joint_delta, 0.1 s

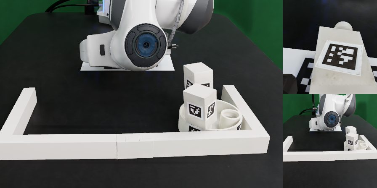R joints 14 44 -14 -124 2 100 34, 284 -34 20, -92 -9 -38, -10 100 0, 57. Camera 1060 -76 312, -88 10 -47, 11 99 2

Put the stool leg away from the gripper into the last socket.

R499501501500504501501459
